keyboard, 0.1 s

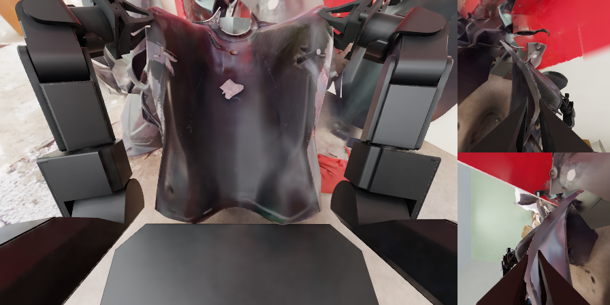R 201 194 444, -72 8 69, 30 93 20, 14. L -164 193 428, 65 23 72, 47 -87 -14, 17. Base. Camera 751, 0 86 50, 100 0 0

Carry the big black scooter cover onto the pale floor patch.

R> r4 s5 x14 L> d1 r2 s6 x17
